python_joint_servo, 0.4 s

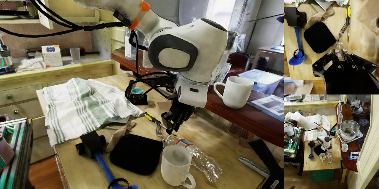R joints -29 27 5 -100 7 120 52, 585 -232 106, -5 19 -98, 98 17 -2, 28. Camera 285 -588 467, 40 79 -46, 90 -43 4
arm.servo_j([-0.503, 0.473, 0.085, -1.737, 0.118, 2.094, 0.901])
arm.gripper.move(0.028)

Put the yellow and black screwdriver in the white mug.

arm.servo_j([-0.556, 0.746, 0.162, -1.380, 0.252, 1.831, 0.814])
